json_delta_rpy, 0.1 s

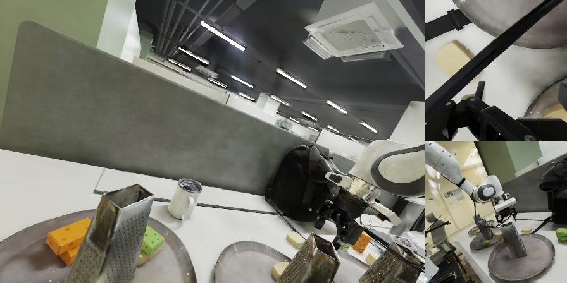R 567 -118 107, 6 6 -100, -90 44 -3, 86. Camera 312 513 346, 88 -45 -16, -37 -86 36

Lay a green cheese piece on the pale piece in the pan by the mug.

{"arm": {"position": {"x": 2.4, "y": -11.3, "z": 0.9}, "rotation": {"roll": 0.3, "pitch": -0.2, "yaw": -2.2}}}
